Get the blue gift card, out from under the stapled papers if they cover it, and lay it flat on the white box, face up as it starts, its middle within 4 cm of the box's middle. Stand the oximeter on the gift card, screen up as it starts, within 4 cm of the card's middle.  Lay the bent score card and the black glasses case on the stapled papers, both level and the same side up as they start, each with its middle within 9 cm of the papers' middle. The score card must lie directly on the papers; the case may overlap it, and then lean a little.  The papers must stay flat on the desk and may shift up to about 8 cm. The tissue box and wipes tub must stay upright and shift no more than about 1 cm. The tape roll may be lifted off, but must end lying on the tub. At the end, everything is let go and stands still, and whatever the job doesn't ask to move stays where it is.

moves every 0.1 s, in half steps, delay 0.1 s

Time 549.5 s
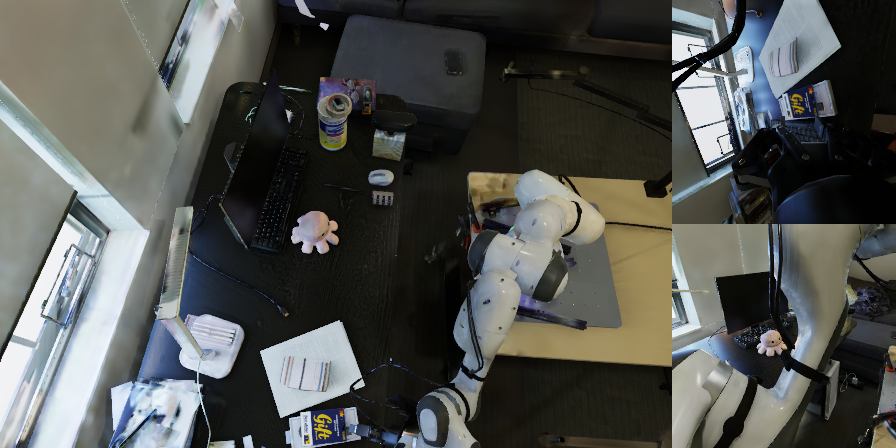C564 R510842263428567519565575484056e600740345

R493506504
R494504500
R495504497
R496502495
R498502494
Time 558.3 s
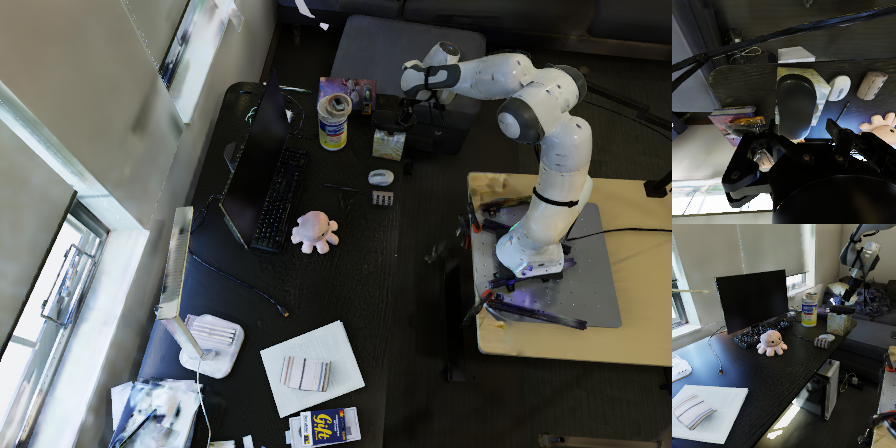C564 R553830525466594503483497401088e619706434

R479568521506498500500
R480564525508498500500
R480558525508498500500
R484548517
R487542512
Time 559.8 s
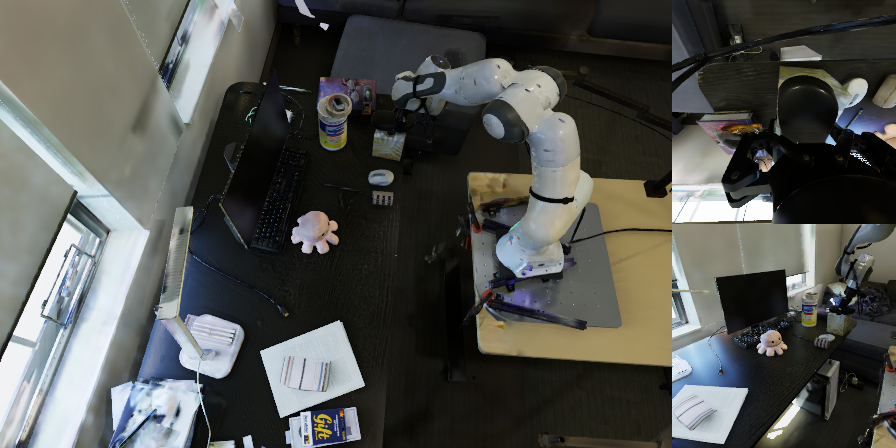C564 R550842527467594506485500401088e613712439

R501496498
R501496498
R501496498
R501496498
R501496498
R501496498
R501496498500500500481
R501496498500500500481
R503496497500500500464
R503498497498500501474
R503474497498500501482
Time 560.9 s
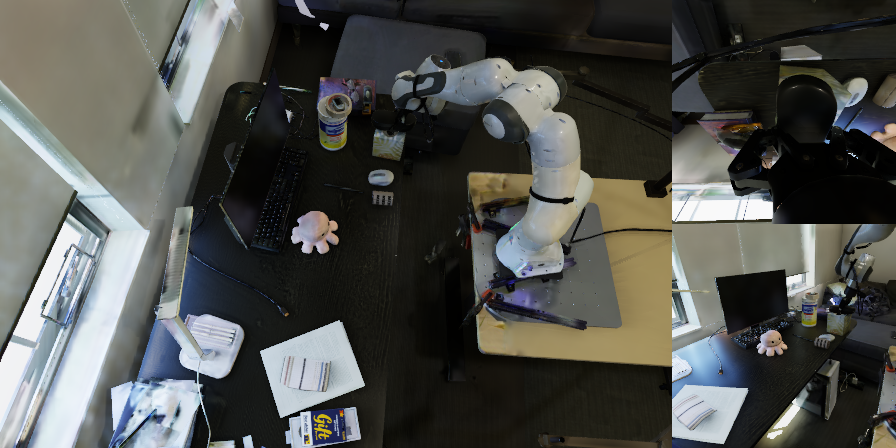C564 R550842527466594506485500401068e613712438

R503448495498500501482
R499424482498500499482
R497412461
R485430409496500493490
R476454365493500490490
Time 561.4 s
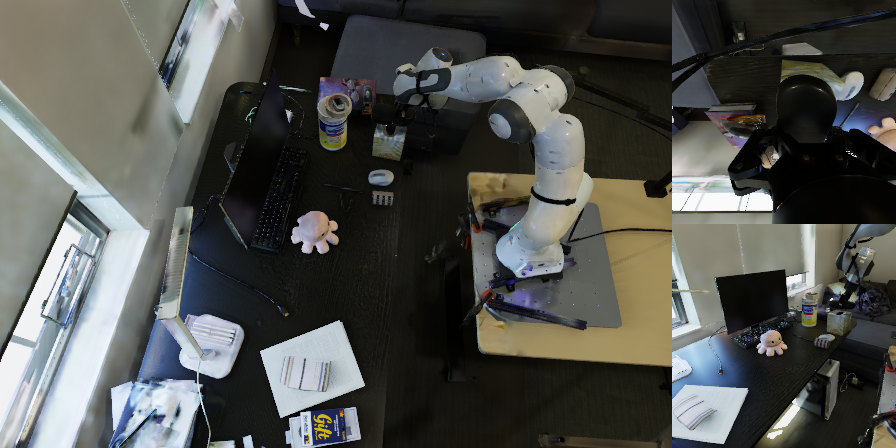C564 R548831526466594507485502401068e616708434

R468476326492500488490
R465488312493500485490
R467492311498502486490
R469492317500502485490
R473496337501502489490
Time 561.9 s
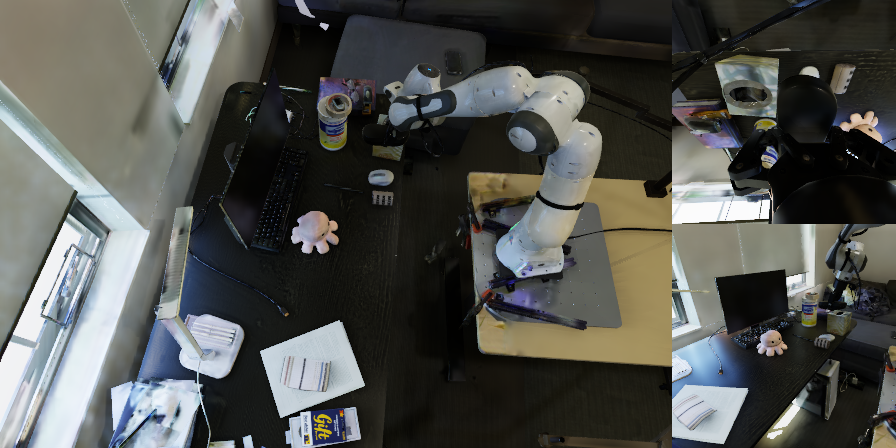C564 R539828494473596502486498401068e620701421

R474500355502504493490
R482502393503504495490
R489506422505504496490
R485508423505502496490
R477512413505502496490
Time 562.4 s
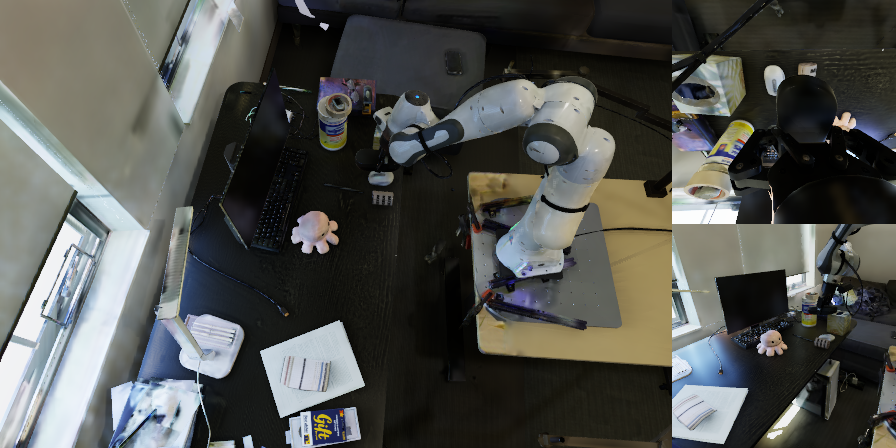C564 R533829472477597503486499401068e623698413

R464518381505502496490
R453522353505502496490
R446524337
R444526331506502498490
R443528335506502500490
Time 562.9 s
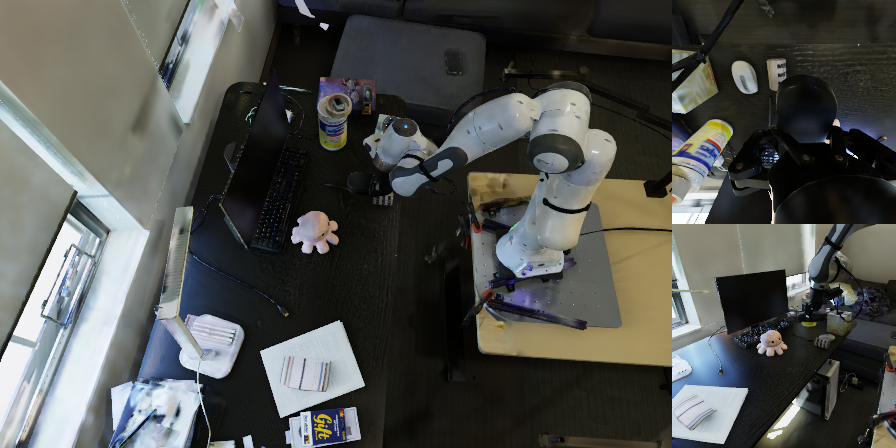C564 R525833449479598504486501401068e621698409

R443532340506502500490
R448534359
R452534377
R455530409504502501490
R458524431
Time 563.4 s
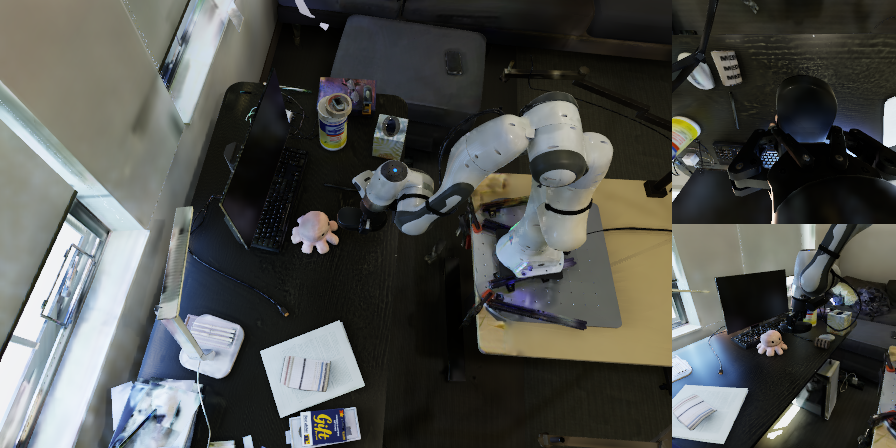C564 R517836419479598506486503401068e617699402

R454524426505502503490
R447526409505502503490
R438532381506502505490
R433536362504502505490
R436538373504502505490
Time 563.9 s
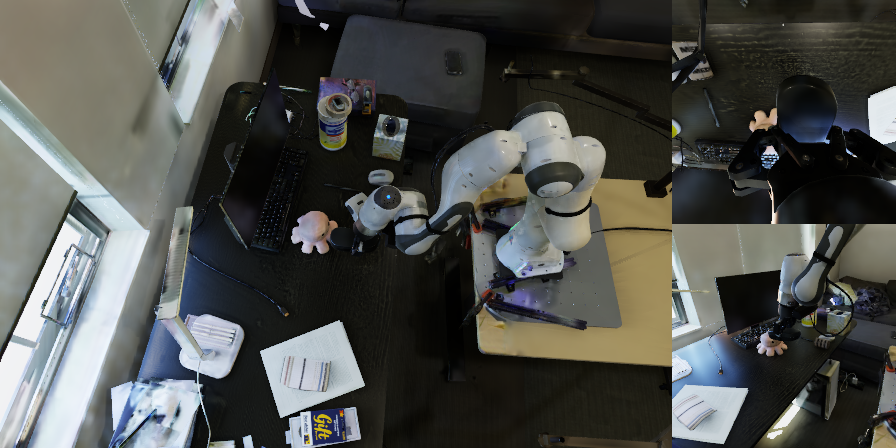C564 R510839397477597507486504401068e612702396

R440536393504500505490
R446532420506500505490
R449528436506502505490
R444528419506502505490
R438532393504500507490
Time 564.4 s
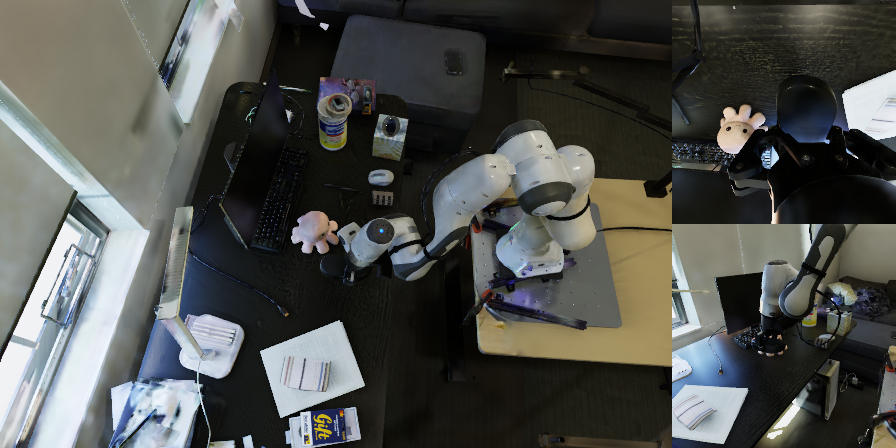C564 R503843379475596507487503401068e606707388

R431536364502500508490
R426542347502500508490
R422546340502500508490
R419548339502500506490
R419550345504500505490
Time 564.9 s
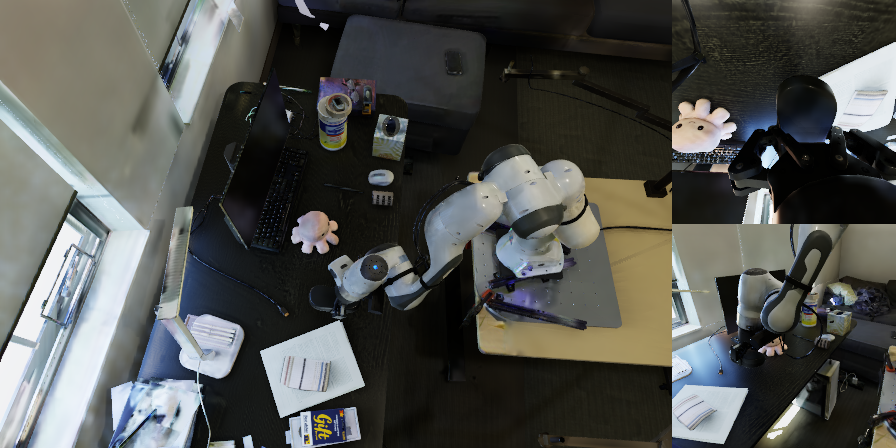C564 R493847349469595503488499401068e599716376

R421550351504500505490
R432568381
R445588410
R460606452
R471614480506504498490
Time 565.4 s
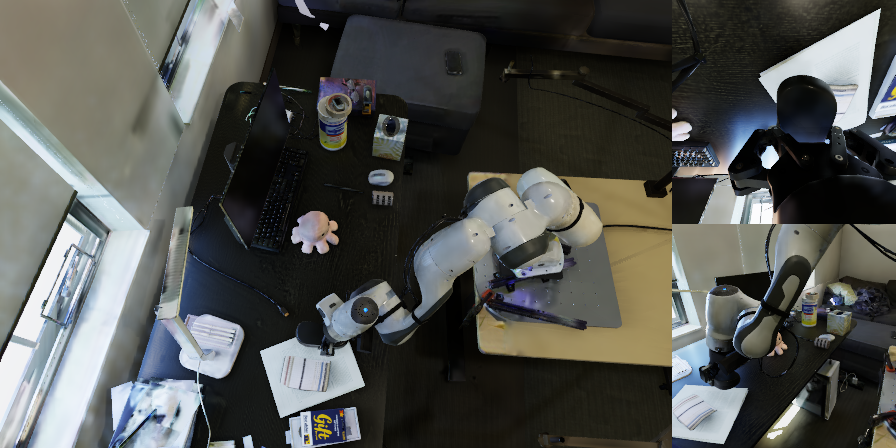C564 R484857327466594502489498401068e592729365

R479598494
R480576496
R480556496
R482544495
R482532497
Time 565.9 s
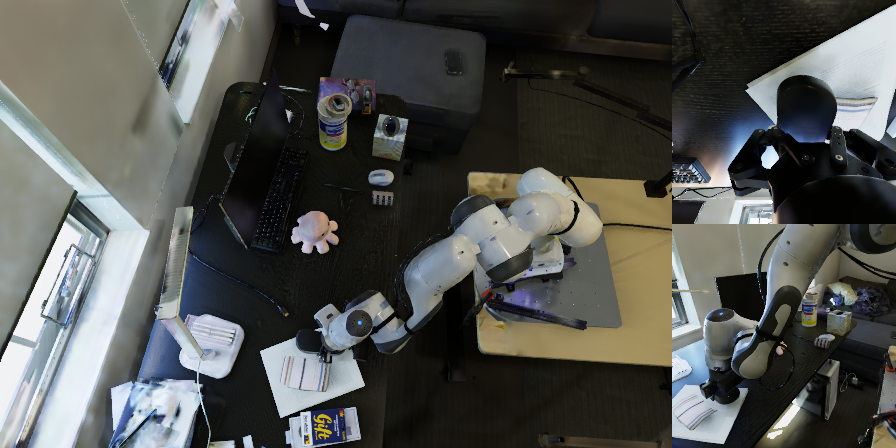C564 R483870326468595504488500401068e588739361

R485524498
R485518500
R487514500
R487512500
R487514500
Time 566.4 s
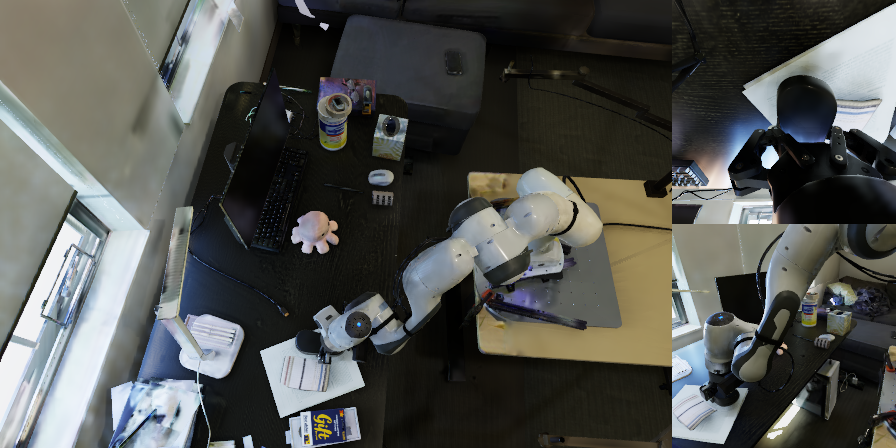C564 R482871326467594504488500401068e587741361

R490512501
R494510500
R496506499
hold
hold
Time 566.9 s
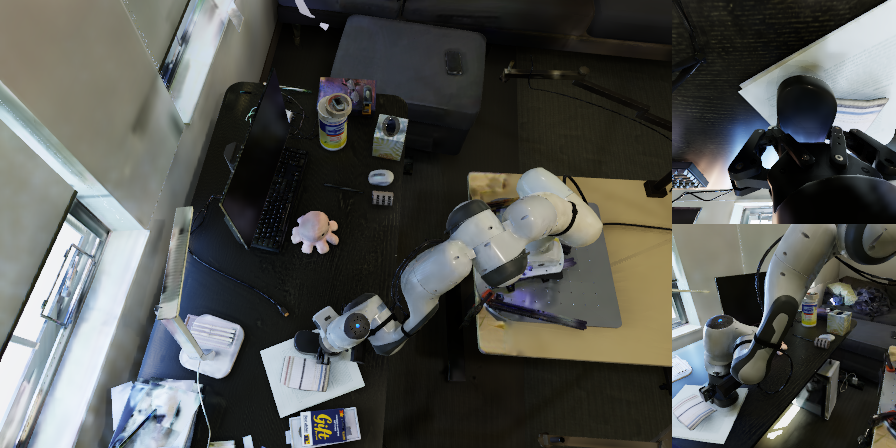C564 R481873326467594504487500401068e587743360

R500496500
R502496501
R502498501
R504498501
R504498501
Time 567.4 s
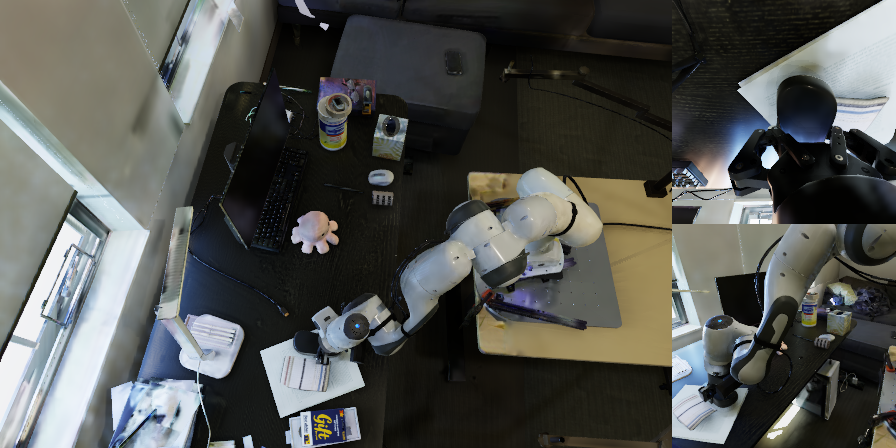C564 R481873326466594505488500401068e586743360

R504498501
R504498501
R504498501
R504498501500500500521
R505498503500500500521
R503498503500500500521
R505498503500500500513
R505500503
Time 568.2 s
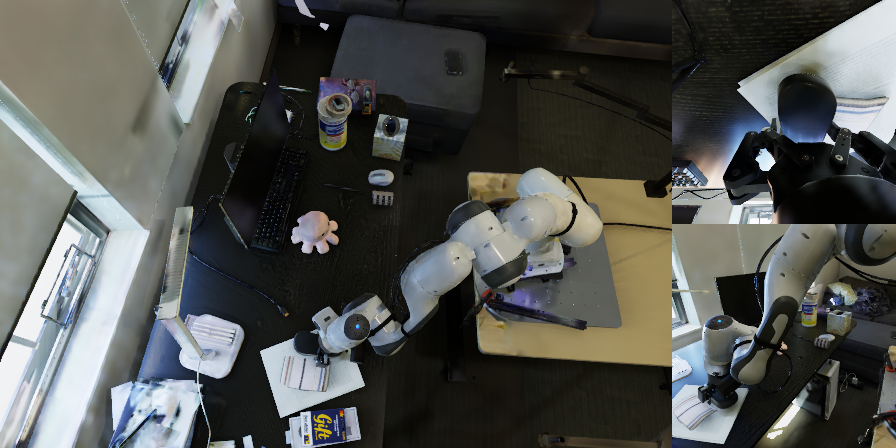C564 R481873326466594505488501401088e587743360

R504500501
R504500501
hold
hold
hold
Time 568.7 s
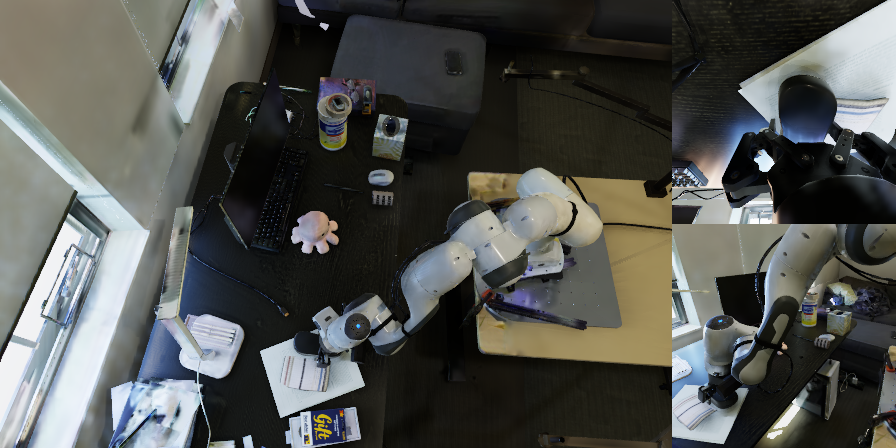C564 R481873326466594505488501401088e587743360

hold
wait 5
R508478500500500500492
R516456497500500500492
R527426498500500500494
R537404497
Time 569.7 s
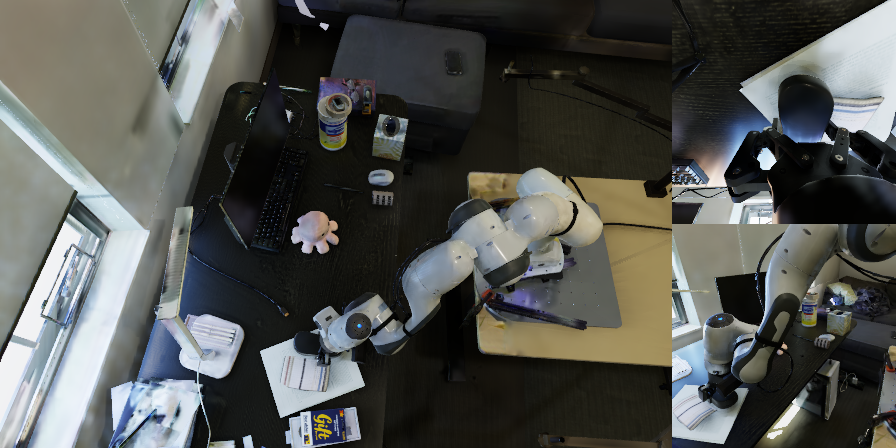C564 R482870326466594504488500401080e588740360

R541388525499504498500
R546382555501510496500
R543382600503518495500
R540386632503524495500
R539396653502528493500
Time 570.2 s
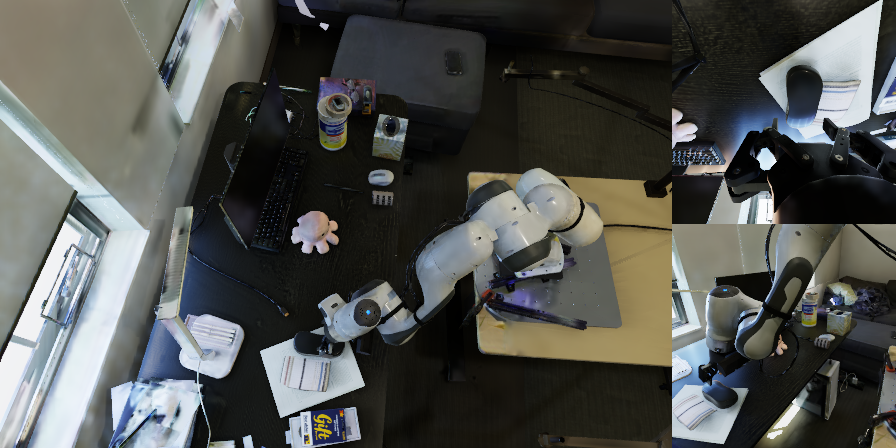C564 R485850332463593505483498401080e596725365

R541406661502530493500
R539424649500528494492
R537440635500524494492
R532460605500518494493
R527472582500514494500
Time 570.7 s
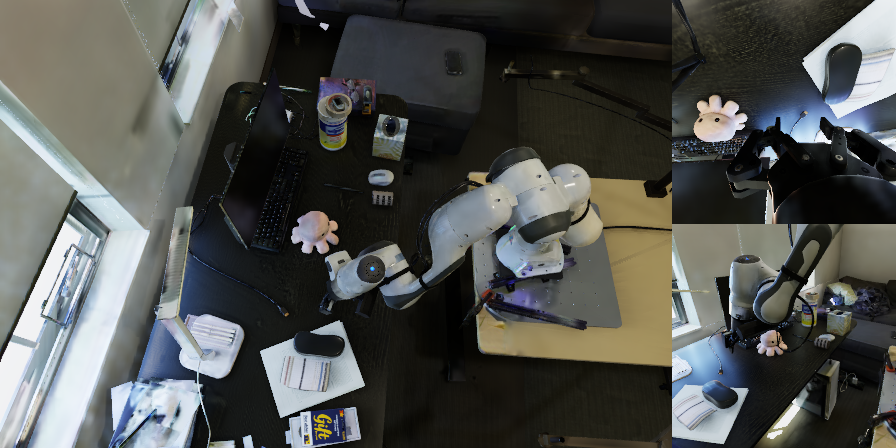C564 R488834361465593511466498406072e604711376

R523474583500516494500
R520472594500518494500
R520464626501522496500
R519456651501524496500
R522450667501528496491
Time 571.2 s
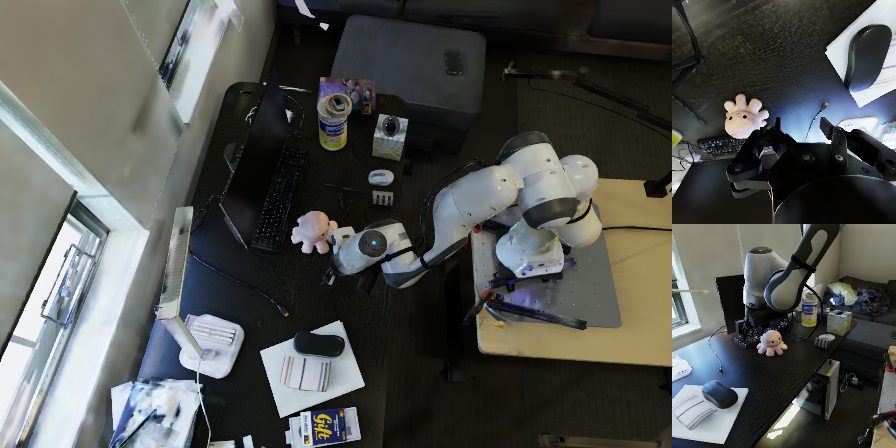C564 R490830378466593514456498410071e608706382

R524446673501528496491
R525446670501528496493
R526448666499526496500
R523454644499522496500
R520460626501518496500
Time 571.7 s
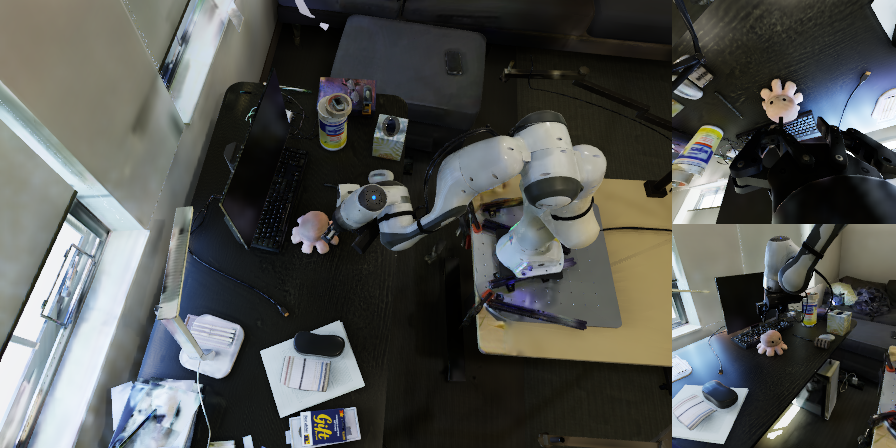C564 R493821414469593521438497422062e613702392

R516468593500512494500
R512474572500510494500
R510472581500510494492
R510468600501514496492
R509458633499518496494
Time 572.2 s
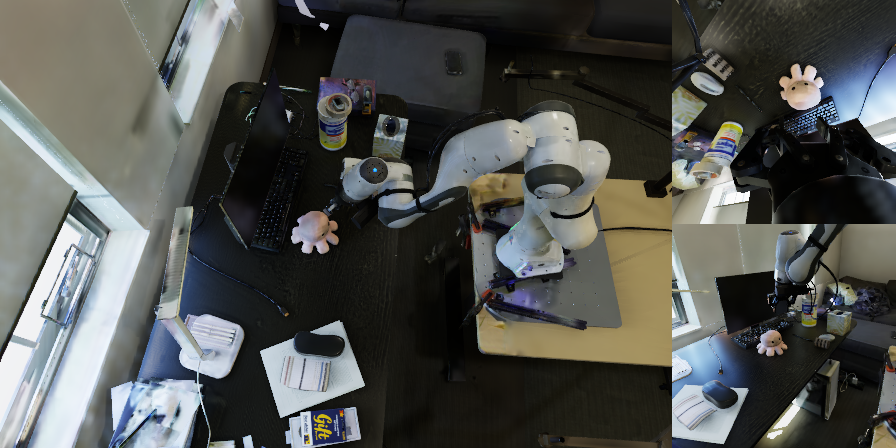C564 R496816431471593524430497429054e615700398

R509450658499522496500
R508444669499524496500
R506444672499526496500
R504446662499526496491
R501452654499524496491
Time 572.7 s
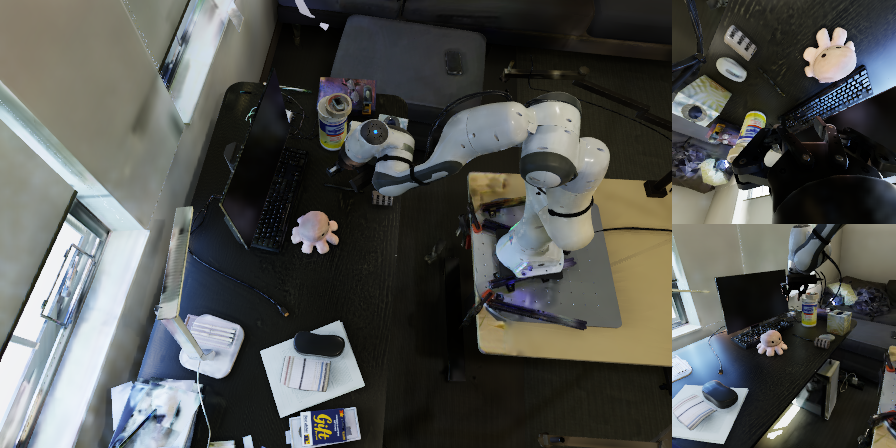C564 R500807462474592529419496442052e616700403

R495464627499520496493
R489474606498514494500
R485484586498510494500
R482488577498510494500
R482492600498510494500
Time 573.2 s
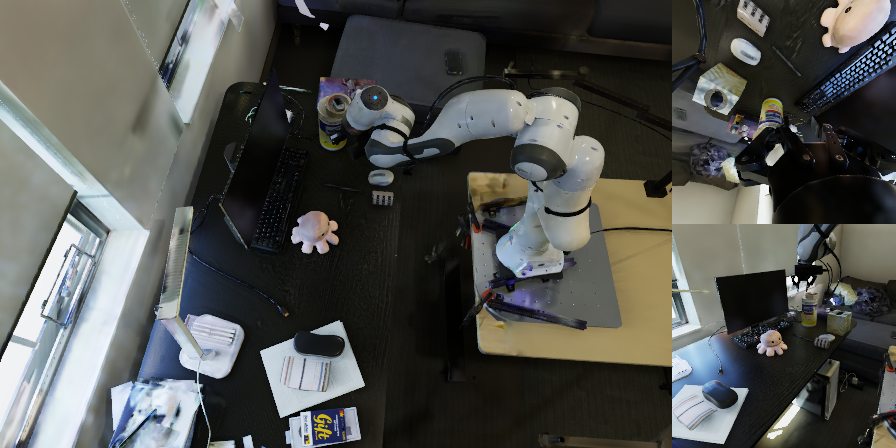C564 R503801483477592532412495452045e613701408

R482492627498512494500
R478506655498510494500
R472518674498506494500
R463534674498502494500
R456544672
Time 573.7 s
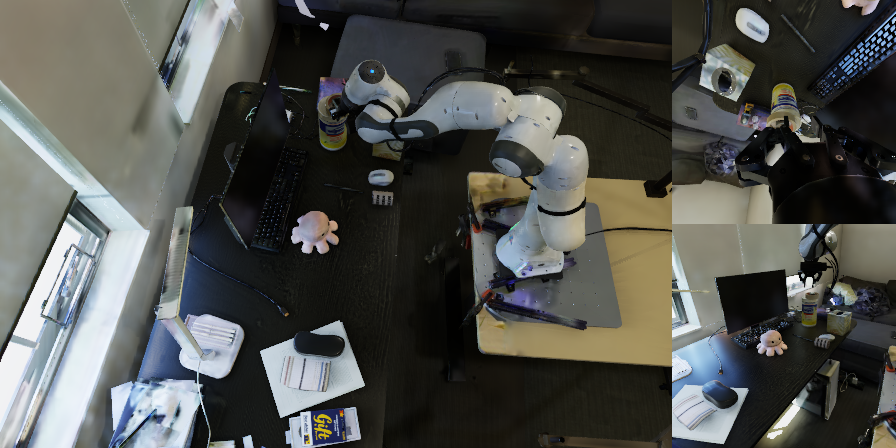C564 R504799506480592535409495460045e606706413

R453544648496498495500
R453542625494498495500
R455530579495496497500
R458520540495494497500
R464512511494494500500
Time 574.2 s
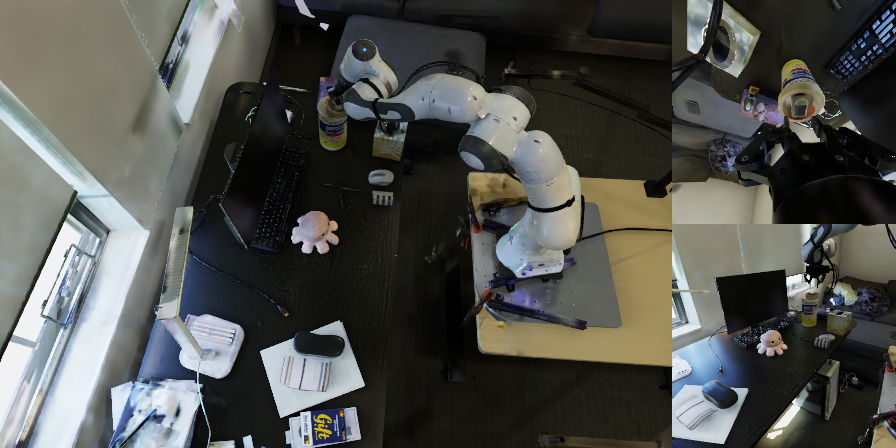C564 R502805531483591537407498462045e595719425

R468508497494494500500
R476506497492494500500
R480506498493494498500
R484504501496496499500
R485500505
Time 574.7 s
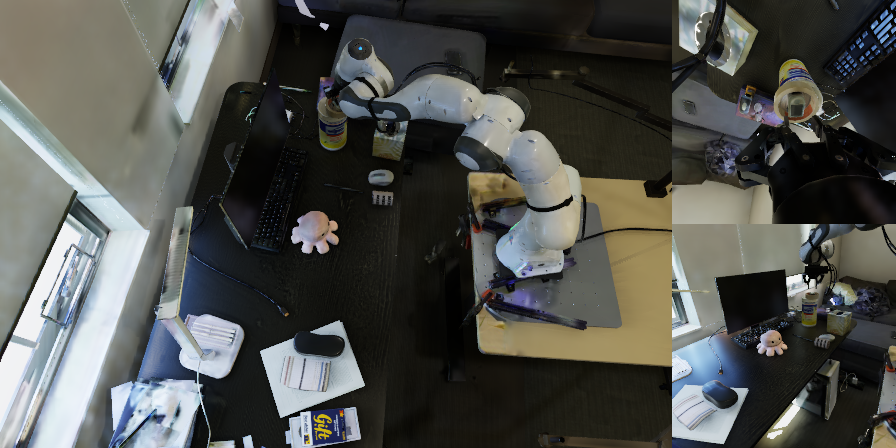C564 R499806531483592534408497461045e594721427

R489498504
R494498502
R498496501
hold
hold
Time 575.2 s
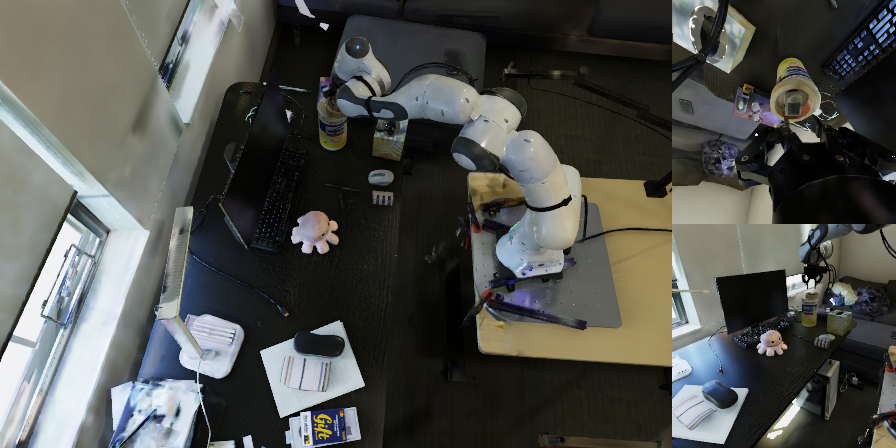C564 R497806531482592534408497460045e593723428

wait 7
R506512498499500498500
R510524499499500496500
R512534498498500494500
R511542501498500494500
R509542501498500494500
R507542502498500494500
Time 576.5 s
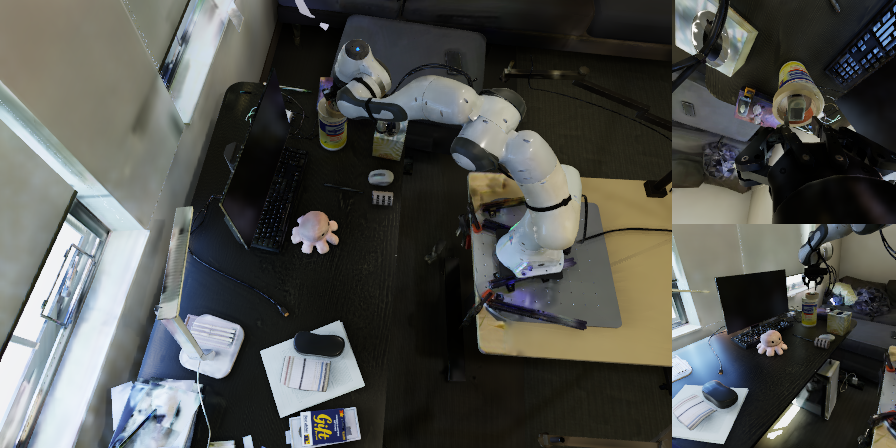C564 R499811531485593532408499460045e592724428

R504538501
R504536501500498494500
R504534501
R504534501500498494500
R502526501
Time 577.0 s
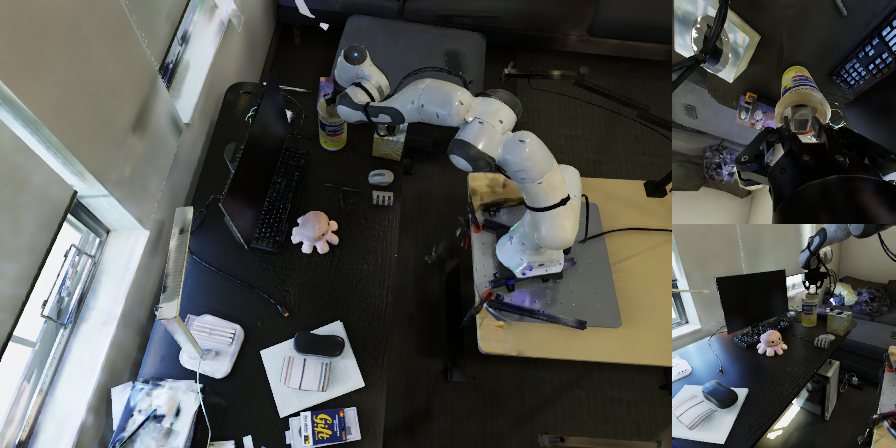C564 R500816531487594531408501460045e591725429

R501518504
R499508504501500498485
R499502504502500499485
R499502504502500499472
R497500505502500499480
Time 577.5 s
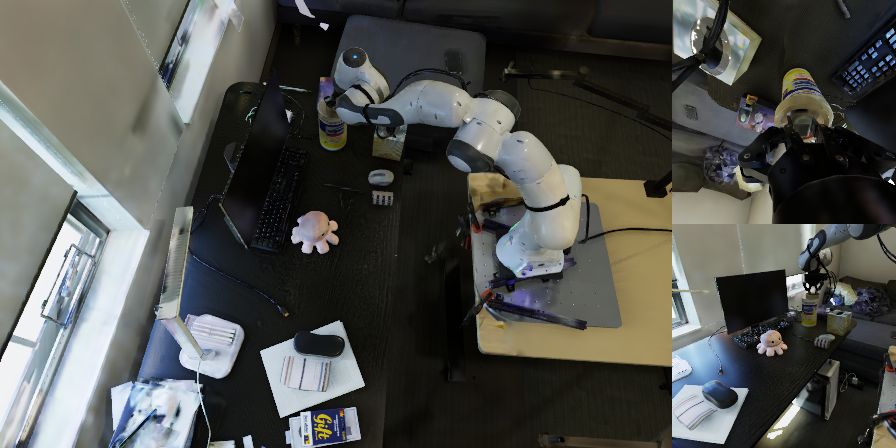C564 R501818530488594531408501460034e591726429

R497500505502500499480
R500500500500500500480
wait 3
R500474500
R500448500
R501420496
R502398493
R507410456501490498490
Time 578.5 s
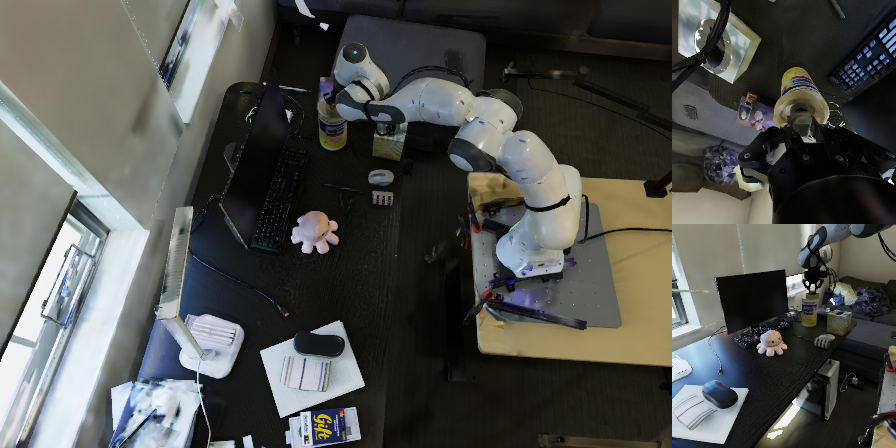C564 R500811530487594530408500460035e592723427

R511432421503482497490
R517462371505474494490
R522484332502468493490
R520498312503464495490
R520504306504460499490
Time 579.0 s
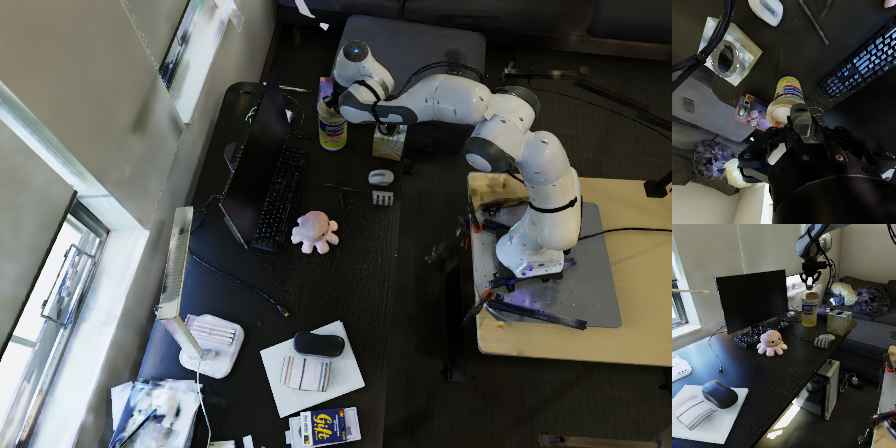C564 R500802510486595528415503448035e600713420

R519514308504458501490
R516520313505458503490
R513526316505458503490
R510528319505460503490
R506530320505460503490
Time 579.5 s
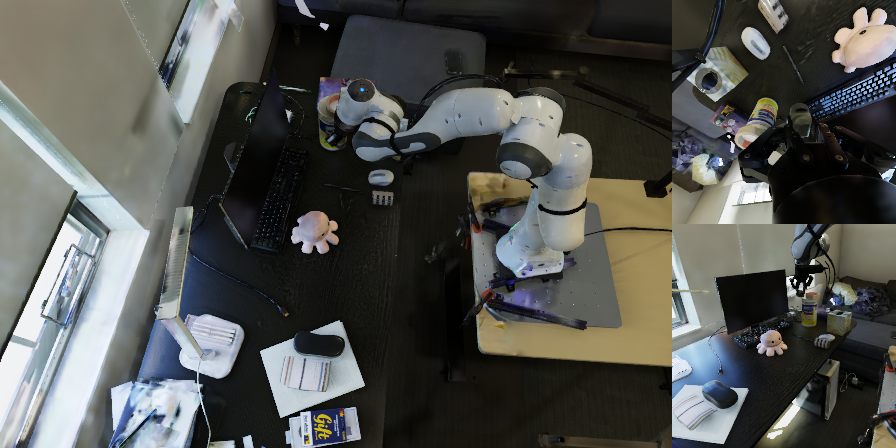C564 R499806475482595525431506428035e610703409

R504530321503460503490
R502528324503462503490
R501528324504462505490
R497528327504464505490
R497528327502466506490
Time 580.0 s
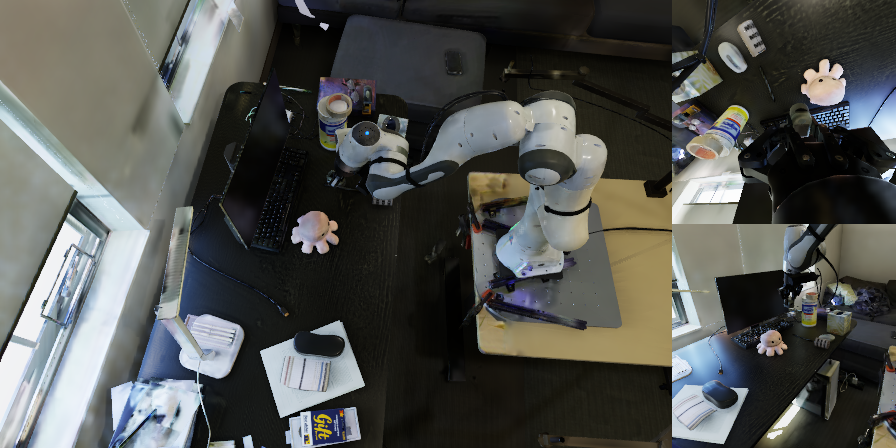C564 R498812445478595521450507414035e615700404

R495528328502466506490
R494528328502466506490
R492528329502464506490
R492530329500464506490
R488532330500466506490
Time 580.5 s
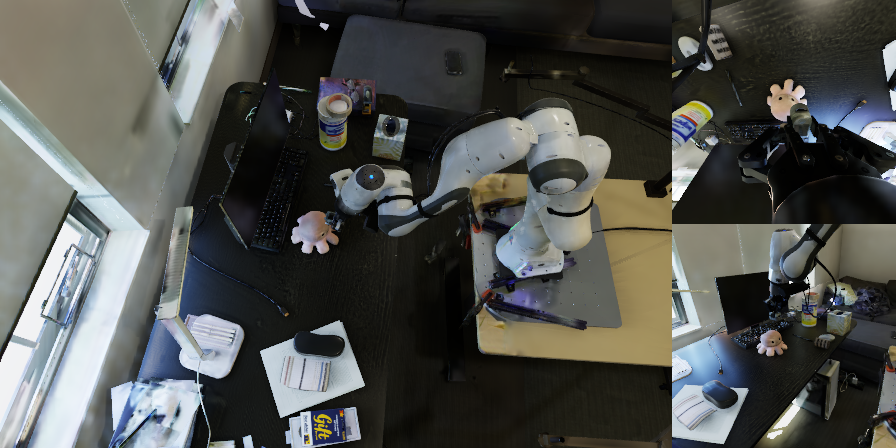C564 R497818411474595515471507405035e616700398

R486536331500466506490
R482540332502464506490
R478542331500464506490
R473540330500464506490
R469540330500464506490
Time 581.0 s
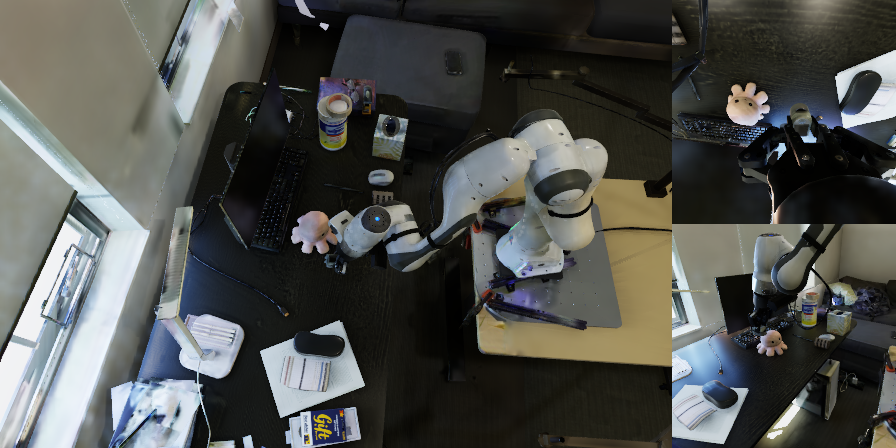C564 R497824378471595507493505400035e613701391

R464540329500464506490
R464542327500462506490
R463544325500462506490
R461544324500462506490
R460546322500464506490
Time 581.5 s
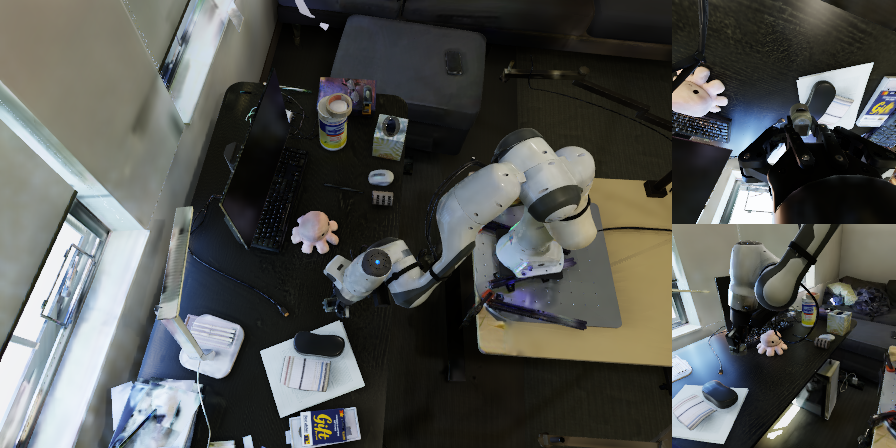C564 R495830342470595499517504402035e605708382

R460546322499464504490
R462546321499466504490
R464548321499468504490
R464548321501470504490
R466548320501470502490
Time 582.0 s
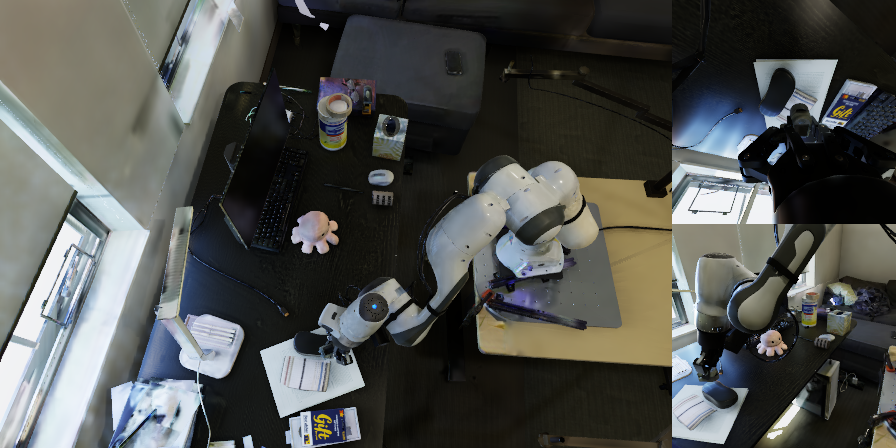C564 R492835313470595490535502406035e598718373

R465550318501472502490
R463550317501472504490
R463552323501472504490
R464554327501472504490
R466572362501478504490
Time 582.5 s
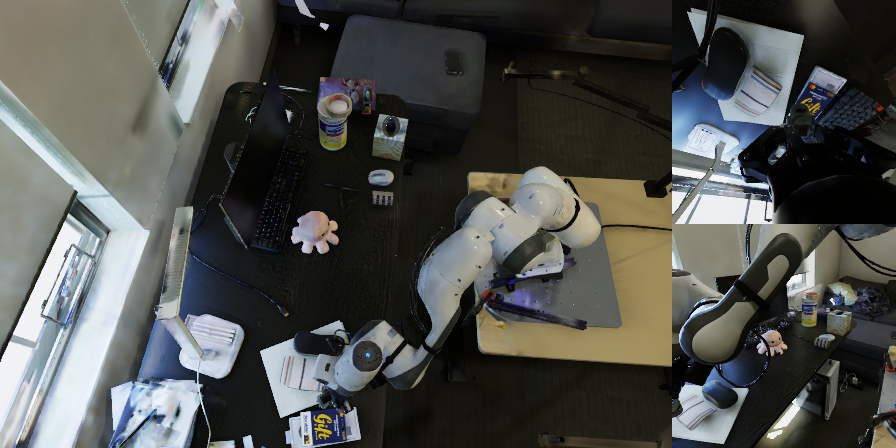C564 R490842278473595483552500415035e590736361

R468590395501486504490
R470606436502492506490
R474610462502494506490
R478592477502496506490
R482568482502496508490
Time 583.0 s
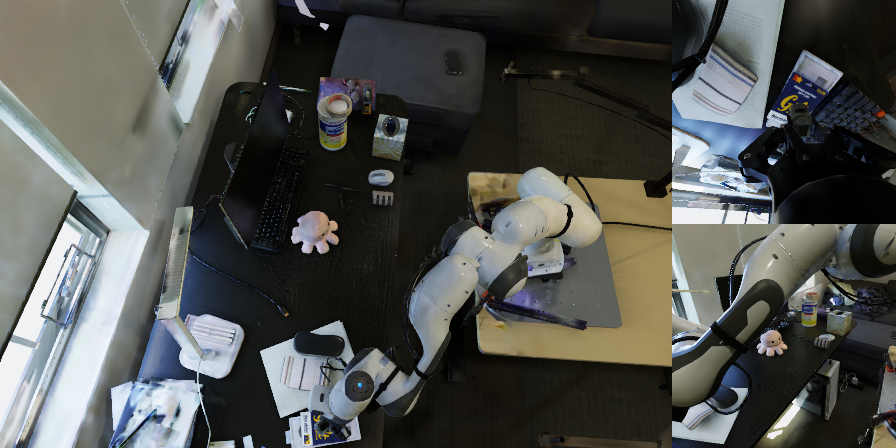C564 R488856267475595482556499417035e587753354

R486550481500496508490
R487540479500496508490
R490528480500496508490
R492520480500496508490
R494514481500496508490
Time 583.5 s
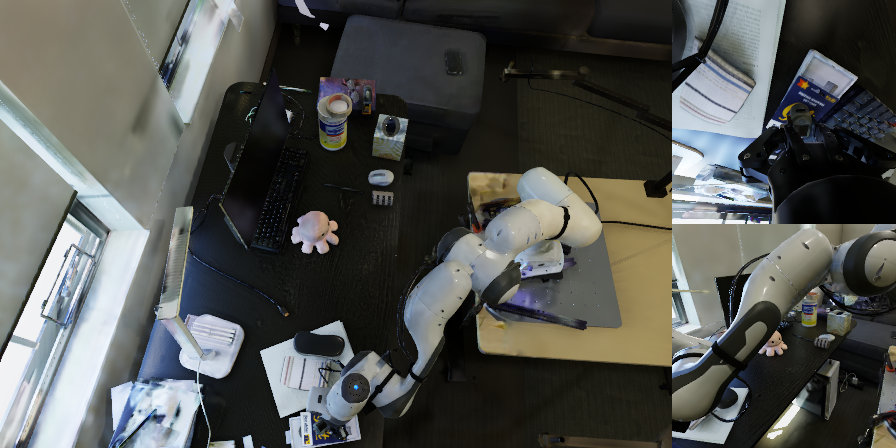C564 R487864267476595482556499417034e585761353

R494510481500496508490
R497510482500496508490
R497510482500496508490
R496510487500496508490
R495508491500498506490
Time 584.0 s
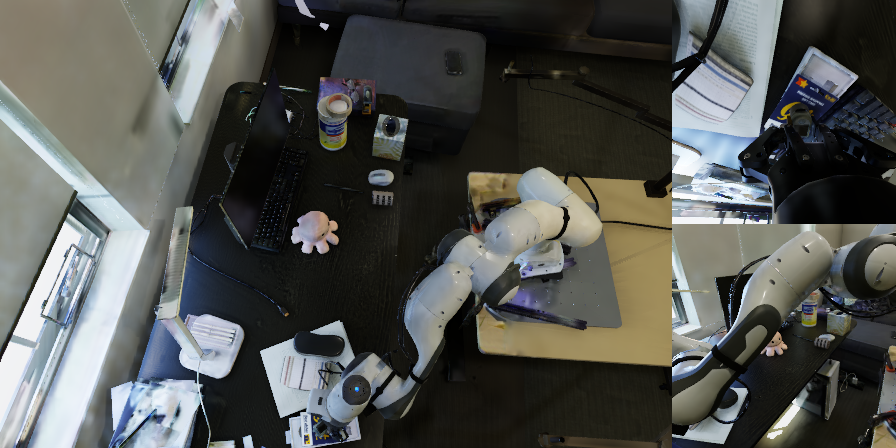C564 R487864266475595482557500418034e586762353

R494506495
R494500500
R496498501
R499496502
hold
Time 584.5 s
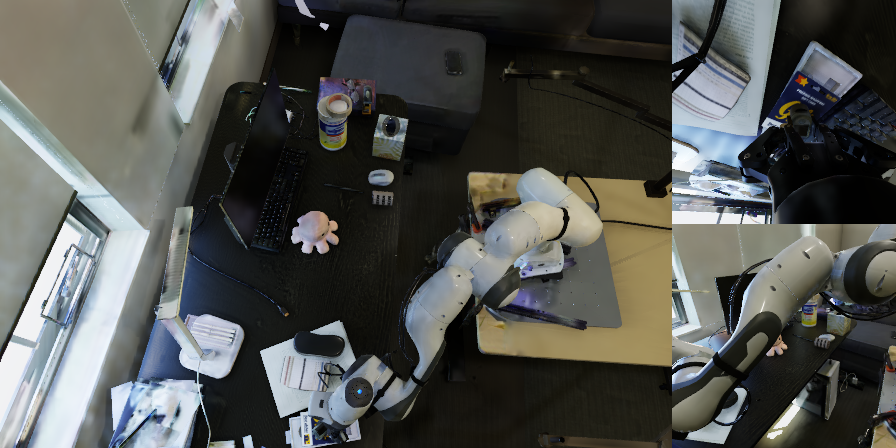C564 R486865264472594481558501419034e586764352

hold
hold
hold
hold
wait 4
R502498501502500499514
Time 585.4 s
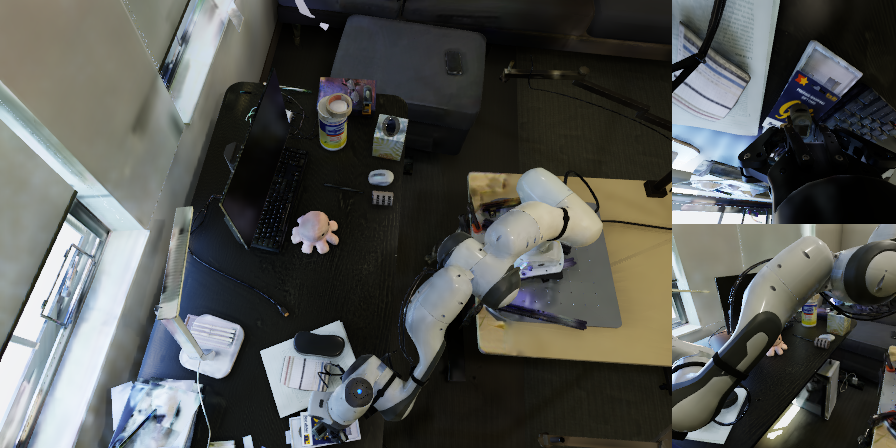C564 R486865264472594481558501418034e586764352

R502498501502500499510
R502498501502500499525
R502498501502500499519
R508480506502500499513
R516460510
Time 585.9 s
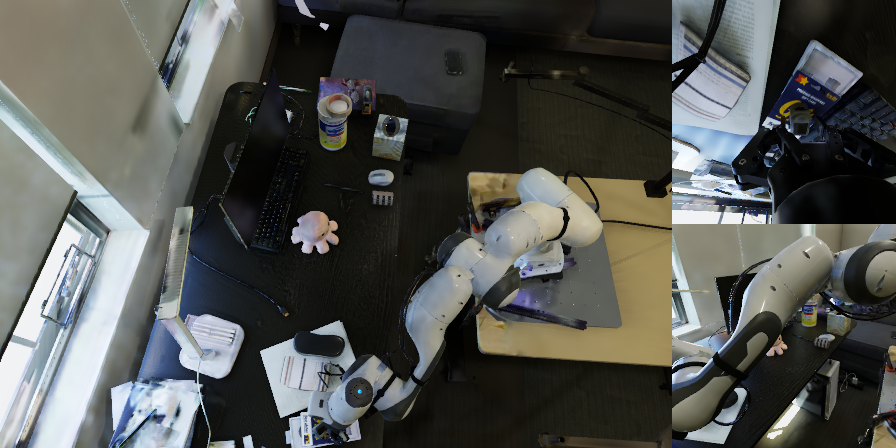C564 R486865264472594482558501418060e586762352

R523438514
R529422520
R530418524
R532420528
R525448528
